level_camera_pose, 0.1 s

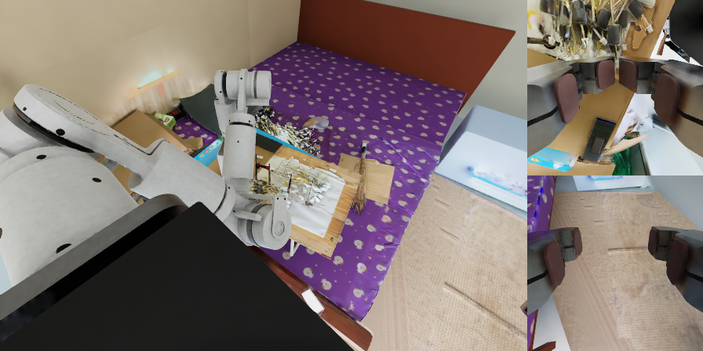R 816 805 139, 53 68 50, 68 0 -73, 101. L -83 767 550, 4 100 -2, -22 -1 -98, 13. Base. Head 45 50. Camera 798, 0 76 65, 100 0 0
R704701285553568550568500427101 L479692387504600498478499402013 B500500500 E500500

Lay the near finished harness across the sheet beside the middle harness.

L478690388504600498477499403013 E499500
